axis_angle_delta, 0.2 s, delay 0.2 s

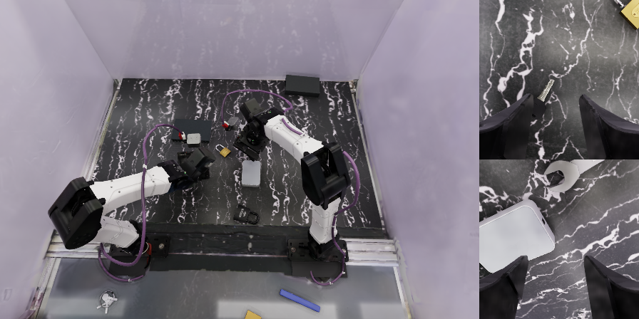R 341 -90 80, 17 24 -96, 88 -47 4, 57. L 266 125 74, 70 6 -71, 9 -100 0, 48. Camera -130 -46 929, 46 1 -89, 2 -100 0

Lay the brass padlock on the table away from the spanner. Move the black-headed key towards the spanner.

right position: 2.7 8.3 -1.6; rotation: 0.71 -0.29 -0.64 11.1; gripper: 5.8
left position: -1.7 1.5 -1.8; rotation: -0.02 -0.05 -1.00 14.5; gripper: 4.7
